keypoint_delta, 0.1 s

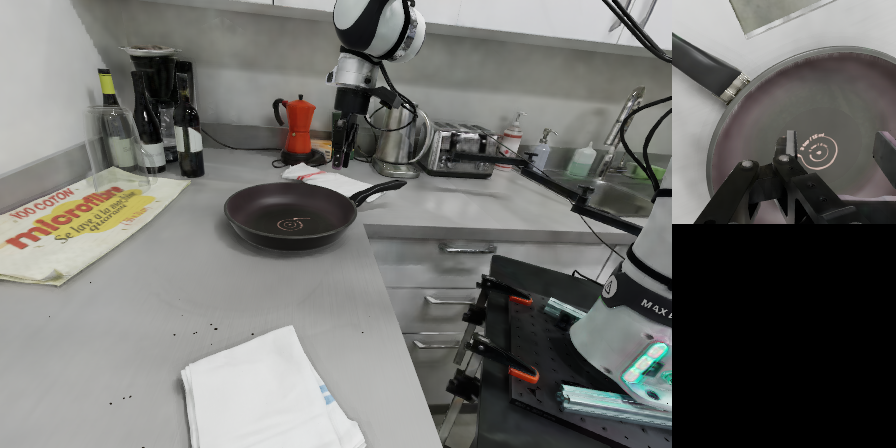R 30 219 728, -9 98 -17, -29 -19 -94, 59. Camera 805, 4 45 89, 100 -9 0

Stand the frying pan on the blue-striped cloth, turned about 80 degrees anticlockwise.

R504522597496500472475488494
